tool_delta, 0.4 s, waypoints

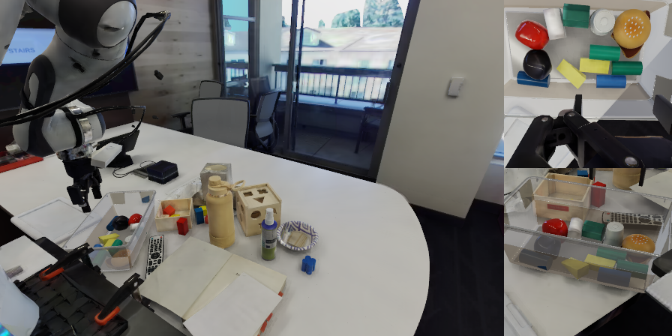R -507 451 679, 1 100 0, 10 0 -99, 74. Camera 653, 0 44 90, 100 1 0

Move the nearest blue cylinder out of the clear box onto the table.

R480514536498476500499
